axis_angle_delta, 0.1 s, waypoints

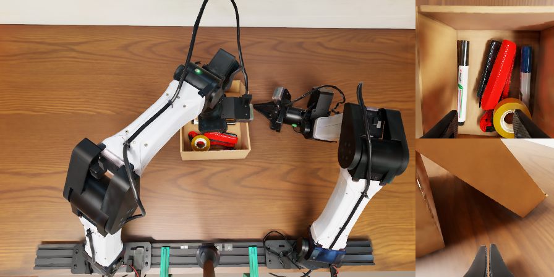R 429 -160 31, 37 89 -25, 92 -39 -1, 0. L 342 -28 123, 7 -26 -96, -100 -1 -7, 41. Camera 64 27 788, 33 -4 -94, -2 -100 3

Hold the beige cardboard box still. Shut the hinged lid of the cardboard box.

right position: 0.1 0.0 0.0; rotation: -0.99 -0.07 0.11 0.2
left position: -4.8 3.6 1.8; rotation: 0.75 0.65 0.14 4.4; gripper: 4.0
